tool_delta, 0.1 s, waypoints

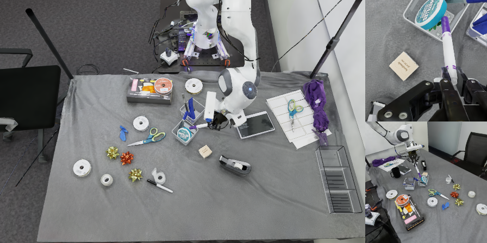R 144 1231 613, -34 94 4, 17 2 98, 15. Camera 1392, 0 89 45, 100 0 0

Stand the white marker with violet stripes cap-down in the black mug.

R482514446497493529485
